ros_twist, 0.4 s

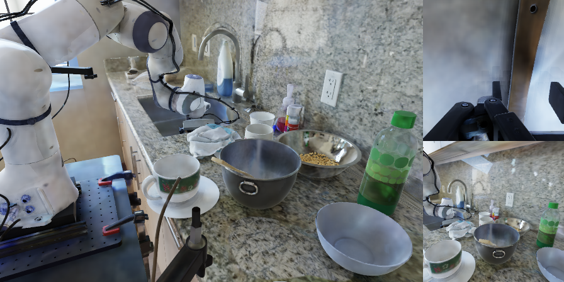R 546 436 27, 3 18 -98, -98 21 0, 50. Camera 160 -680 631, 35 82 -45, 92 -39 0

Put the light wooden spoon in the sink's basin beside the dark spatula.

twist: {linear: {x: -0.006, y: -0.002, z: 0.125}, angular: {x: -0.01, y: 0.00, z: -0.01}}
gripper: {position: 0.049}
